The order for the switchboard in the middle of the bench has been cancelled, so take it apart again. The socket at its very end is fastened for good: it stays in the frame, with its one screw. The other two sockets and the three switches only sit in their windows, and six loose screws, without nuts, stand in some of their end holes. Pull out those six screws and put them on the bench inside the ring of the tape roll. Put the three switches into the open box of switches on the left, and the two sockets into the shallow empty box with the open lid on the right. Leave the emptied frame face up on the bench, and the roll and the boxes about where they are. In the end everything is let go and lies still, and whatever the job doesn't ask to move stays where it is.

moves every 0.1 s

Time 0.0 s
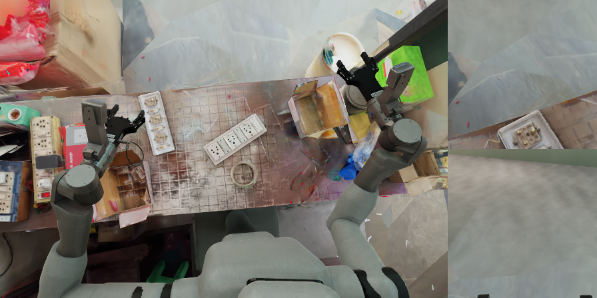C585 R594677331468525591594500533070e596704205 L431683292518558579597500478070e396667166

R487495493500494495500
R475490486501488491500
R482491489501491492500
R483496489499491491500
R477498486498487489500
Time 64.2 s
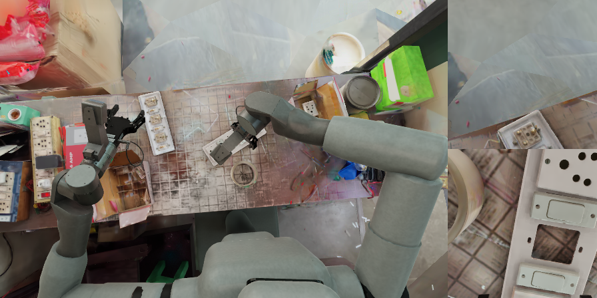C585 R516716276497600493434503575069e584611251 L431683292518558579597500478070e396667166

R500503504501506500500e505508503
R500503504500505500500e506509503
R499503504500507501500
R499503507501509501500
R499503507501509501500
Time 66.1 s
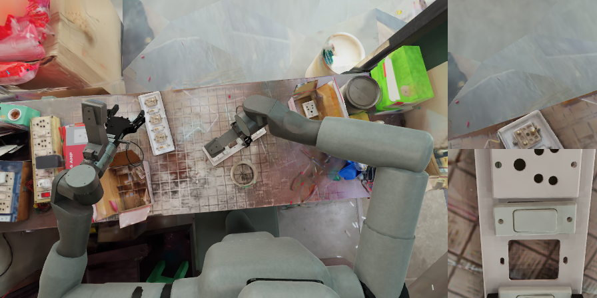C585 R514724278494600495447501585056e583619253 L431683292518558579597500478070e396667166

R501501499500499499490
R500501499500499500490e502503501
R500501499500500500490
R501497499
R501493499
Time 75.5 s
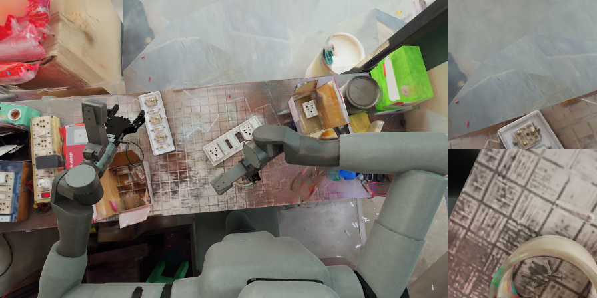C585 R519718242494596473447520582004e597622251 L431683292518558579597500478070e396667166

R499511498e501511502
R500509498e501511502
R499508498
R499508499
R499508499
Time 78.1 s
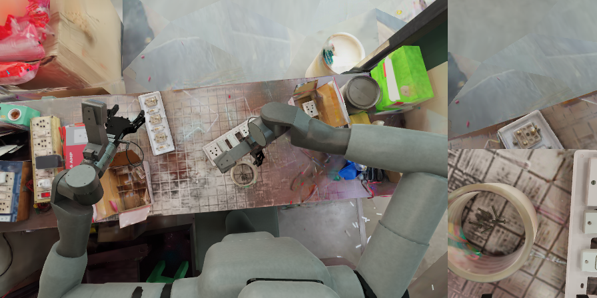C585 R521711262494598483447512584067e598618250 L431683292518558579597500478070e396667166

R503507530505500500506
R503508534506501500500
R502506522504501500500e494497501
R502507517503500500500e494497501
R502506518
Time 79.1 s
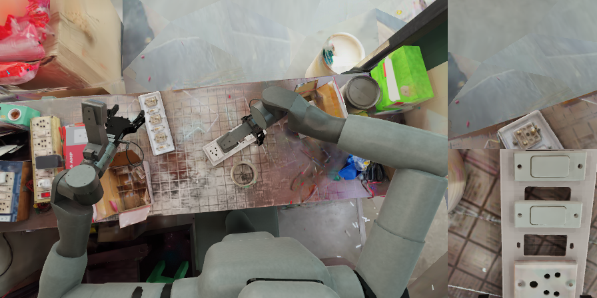C585 R523717281494600494447502585069e594619251 L431683292518558579597500478070e396667166

R501503507501500500500
R501503507
R500504507501500500500
R500502504e496496500
Re497495499
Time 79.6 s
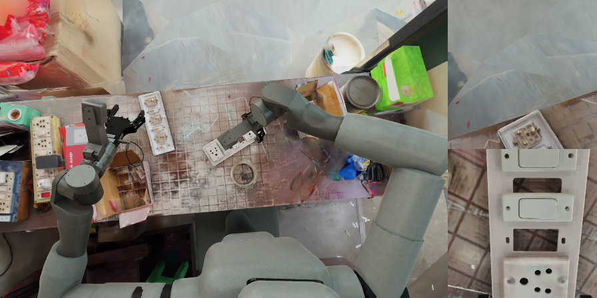C585 R524719283495600495447502585069e593619252 L431683292518558579597500478070e396667166

hold
hold
hold
R496508499
R494517498501499501500
R496519497
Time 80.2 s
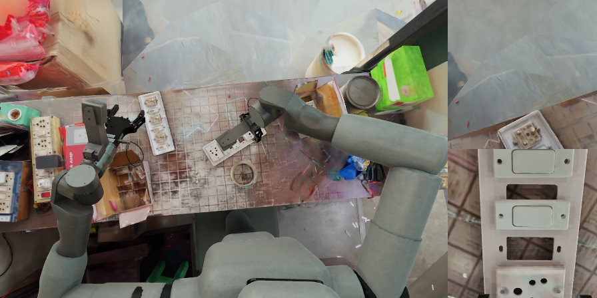C585 R522722284494600496446500584069e591620252 L431683292518558579597500478070e396667166

R499516497
R499509499500499499475
R501504500500500499475
R501501500500500500485
R501501500500500500489
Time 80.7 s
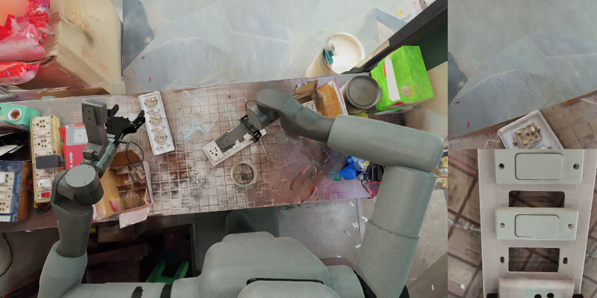C585 R521725283494600496446500584057e590622253 L431683292518558579597500478070e396667166

R501501500500500500489
R501501500499500500489
R501497500
R501493500
R502481501
R502470502
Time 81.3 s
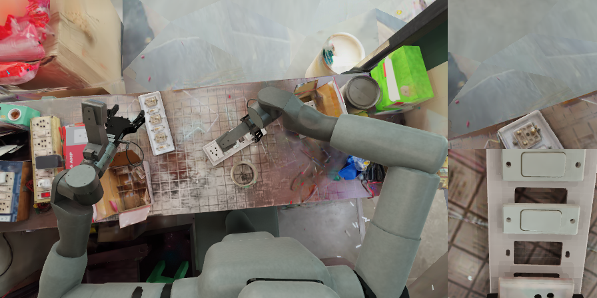C585 R522721283495600495446502584057e591620252 L431683292518558579597500478070e396667166

R500478503
R499491502
hold
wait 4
R513493503500502499490
R526487505500504498490
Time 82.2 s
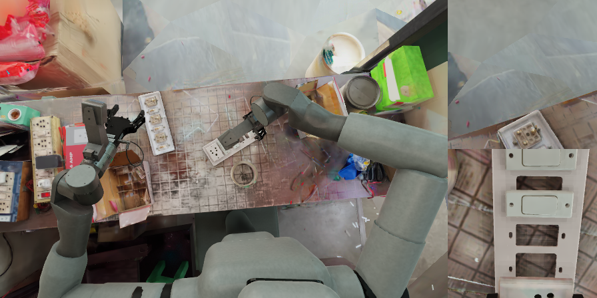C585 R526715284495600495447502585057e594616251 L431683292518558579597500478070e396667166

R533484508500506498490
R520490505500503499490
R520491506500503499490
R528489505499503498490
R535487509499505498490
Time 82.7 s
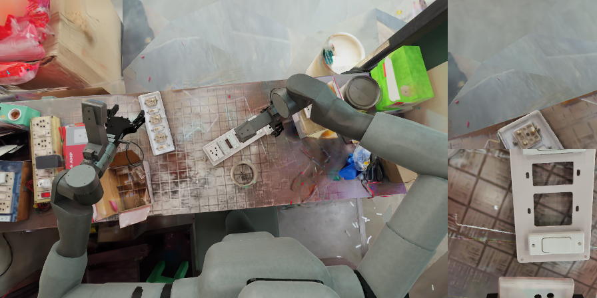C585 R539709286498600493453505588057e602613247 L431683292518558579597500478070e396667166

R522491506500503499490
R523494507500503499490
R530494506499504498490e512493491
R537493509499505497490e514493490
R524494507500503498490
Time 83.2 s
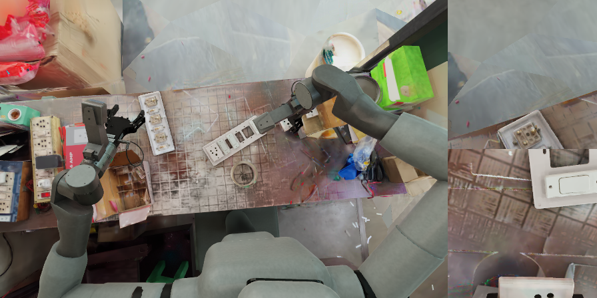C585 R553705289500600492459508591057e609610243 L431683292518558579597500478070e396667166

R524498508501504499490
R531499508500504499490
R538499508499505498490
R525499507500504498490
R521509506500503498490
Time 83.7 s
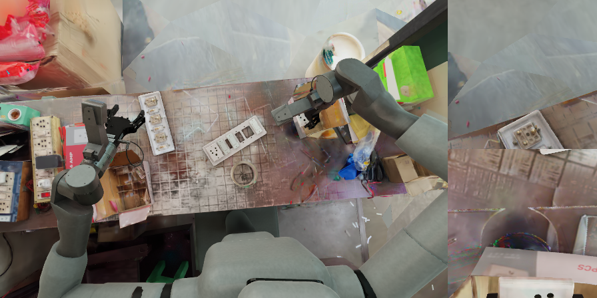C585 R566705292502600491465509593057e615610240 L431683292518558579597500478070e396667166

R523517504499503498490
R526520503499504498490
R516513502499503499490
R506513500e506512501
R502516500e505514502
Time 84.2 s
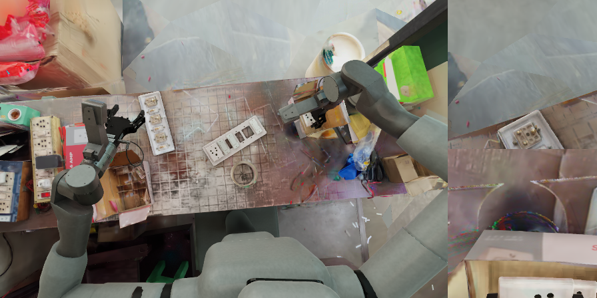C585 R574712293504599490469511595057e617614240 L431683292518558579597500478070e396667166

R501517498
R501514499
R501511500
R502509500
R502509500
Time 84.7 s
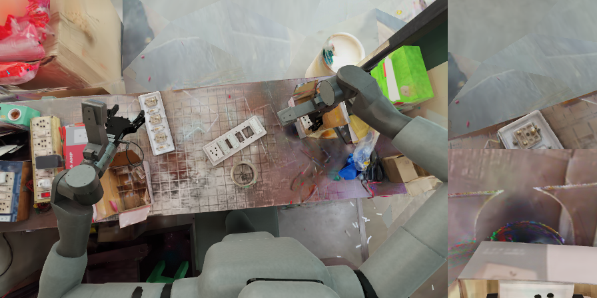C585 R574718292503599490469511595057e617618241 L431683292518558579597500478070e396667166

R502509500
R502509500
R502507500e503508500
R501504500e503507500
R500502500
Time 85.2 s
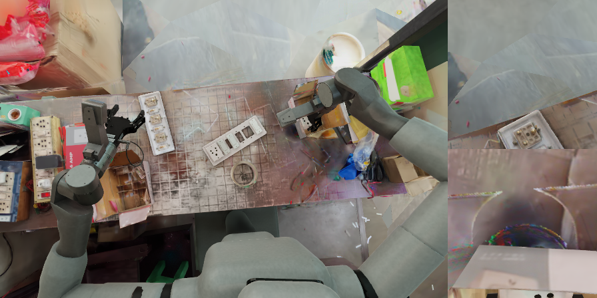C585 R574720292503599490469511595057e618620241 L431683292518558579597500478070e396667167

hold
hold
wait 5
R500500500500500500515 L514505498499505501500
R500500500500500500515 L529510496499509502500
R500500500500500500511 L527510496499508502500
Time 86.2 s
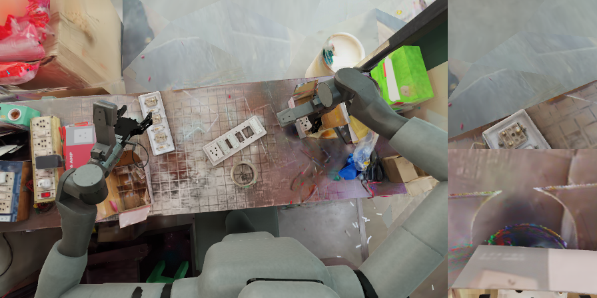C585 R574721292504599490469511595069e618620241 L437685292523559577596501471070e395664167

R500494500 L527510496499509502500e491477503
R500487501 L531511496499511502500e489471506
R499483503 L535516493497512503500
R498489502 L521510495498507502500
R498483502 L521507496499507502500
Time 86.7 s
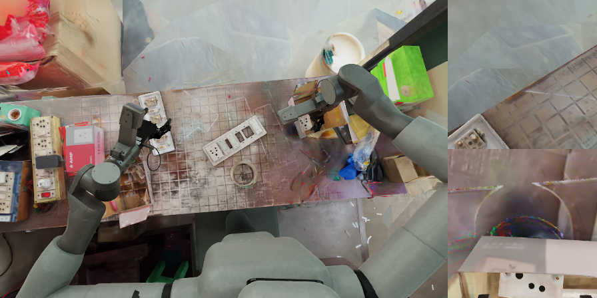C585 R574716292504599489470511595069e618618240 L451690290533562571590503456070e392656171

R499475503 L530510496499510502500
R498469506 L535512495499512502500
R499480505 L523506498500507501500
R499485505504500503500 L523506497500507501500
R499485504506500505500 L529510495499510502500
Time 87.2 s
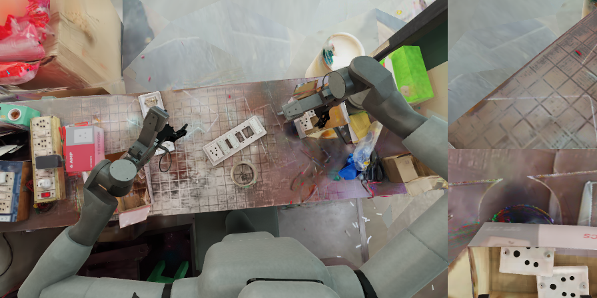C585 R574706294501600492469508595069e620614237 L464696287542564564581506442070e393660177

R500483504507500506500 L535512493498512501500
R500482504508500507500 L534512492497511502500
R500481505509500508500e519495480 L532514489496511504500
R500483504508500507500e516497482 L528511490496509503500e505505519
R501482504508500507500 L525512488494507505500
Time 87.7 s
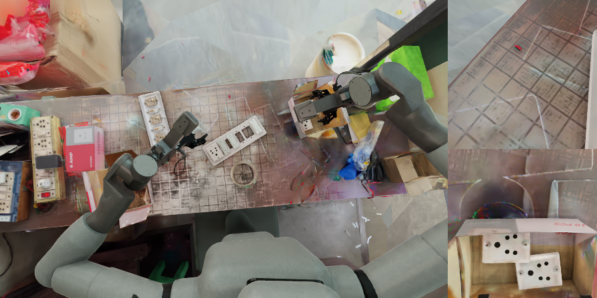C585 R575697297489599506470491595069e629613229 L480703282548571551569505428070e397667187

R501480506509500508500 L525516484492507508500
R500482505507500507500 L523511487493506506500
R500482505507500507500 L521510486493506506500e507498527
R500482505508500508500 L519512486493506507500e501481530
R501483505508500507500 L516512487494506507500
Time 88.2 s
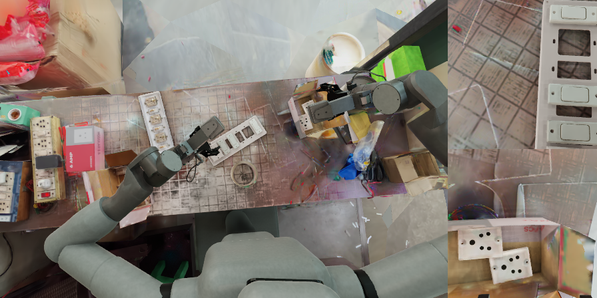C585 R575689300476595520472474592069e636616220 L491710273544583535560502420070e400667200

R500490502505500504500 L507506494497504505500
R499495500 L507505495498503504500
R498498500 L508506493497503504500
L508506493497503504500
L505505496498502503500
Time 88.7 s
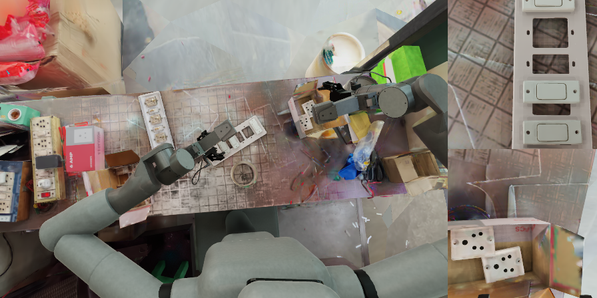C585 R575687300474594523473471592069e638617218 L494714270539588528556501417070e402660208

L504504496498502502500
L504504496498502502500e502489510
L504503497498501502500e502488511
L504503497498501503500
L504503497499502502500
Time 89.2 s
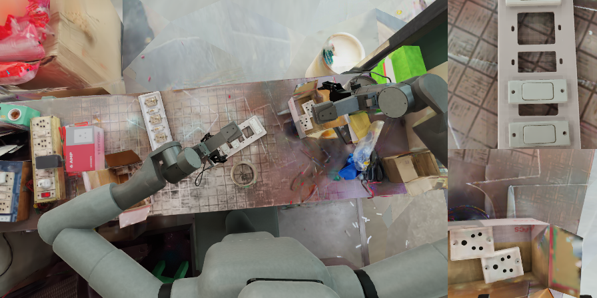C585 R575687300474594523473470592069e638617218 L497715267537590523553500415070e403657213

L503502498
Le500493503
Le500493503
L498500501
hold
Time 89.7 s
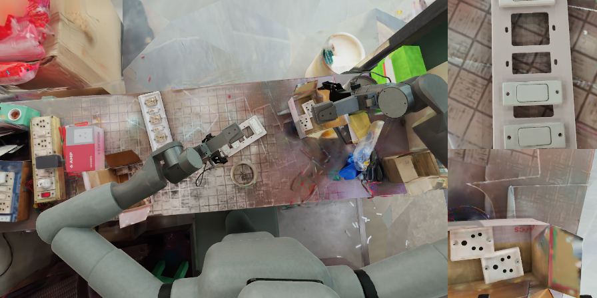C585 R575687300474594523473470592069e638617218 L497716267537590522552500415070e403655214

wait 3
L502501501
L504503502500499500500
L505504502
L506505501e503488510
L506505502499499500500e503483511
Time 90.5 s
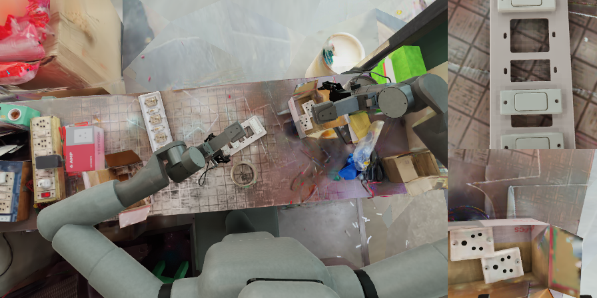C585 R575687300474594523473470592069e638617218 L499718268537590522554499416070e404654216

L502503503
L503503503
L504505502
L503505501e503487507
L501507499e502483507
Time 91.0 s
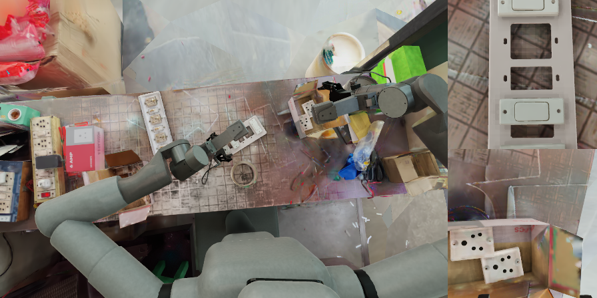C585 R575687300474594523473470592069e638617218 L501720269537590522554499416070e405650219

L499506501
L499506500
L500505500
L500506499e502491504
L500507499e502489505
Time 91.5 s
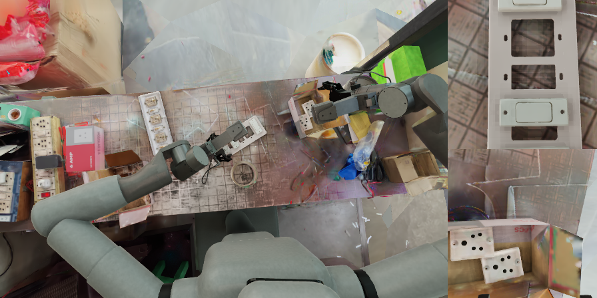C585 R575687300474594523473470592069e638617218 L500723269537590523554499416070e406647220

L499506500
L500506500
L500506499
L500500500
L500500500500500500500
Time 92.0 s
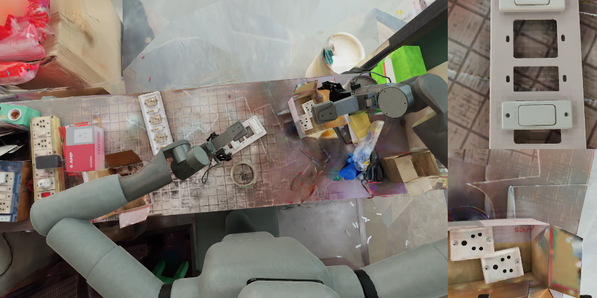C585 R575687300474594523473470592069e638617218 L501723269537590523554499416070e406646220

hold
hold
L500500499
L500498499
L500498499500500500474
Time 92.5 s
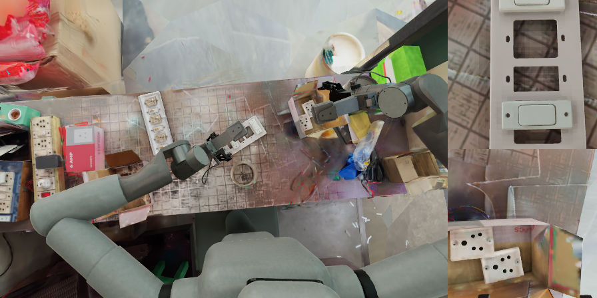C585 R575687300474594523473470592069e638617218 L501723269537590523554499416066e406646220

L500498500500500500474
L500499501500500500483
L500499501500500500489
L500499501501500500489
L500499501501500500489
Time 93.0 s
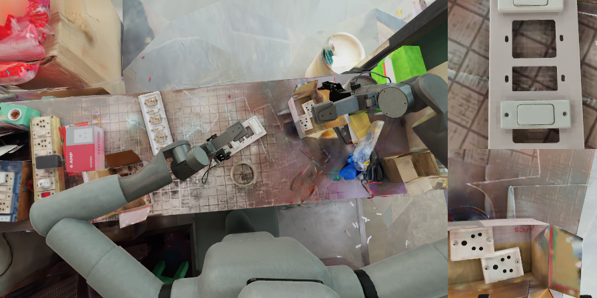C585 R575687300474594523473470592069e638617218 L501723269537590523554499416056e406645220

L500496501
L501492501
L502480502e501483503
L502471502e501478503
L501479504
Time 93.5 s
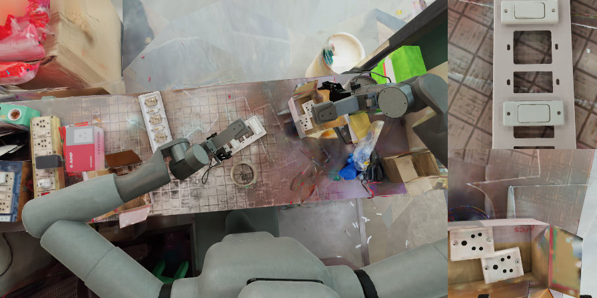C585 R575687300474594523473470592069e638617218 L501716270537590523554499416056e405640220

L501493502
hold
hold
L487497493500502501490
L474495487500504501490
L466494485500505501490
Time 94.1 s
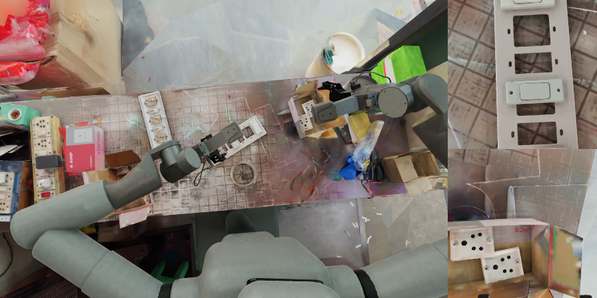C585 R575687300474594523473470592069e638617218 L495713266537590522550500413056e401638215

L479497490
L480497490500502501490
L474495486500504501490e485489469
L467494485500504501490e484489461
L478495491
